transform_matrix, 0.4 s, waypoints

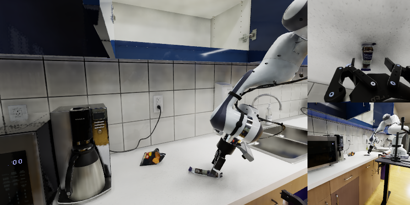R 482 -54 39, 30 28 -91, -68 74 0, 87. Camera -42 468 465, 91 -38 -13, -39 -92 -3
matrix: -0.674 -0.676 0.298 0.482 -0.616 0.737 0.279 -0.054 -0.408 0.004 -0.913 0.039; gripper: 0.087

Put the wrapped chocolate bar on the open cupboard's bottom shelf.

matrix: -0.658 -0.694 0.291 0.488 -0.633 0.719 0.286 -0.054 -0.408 0.004 -0.913 0.017; gripper: 0.083
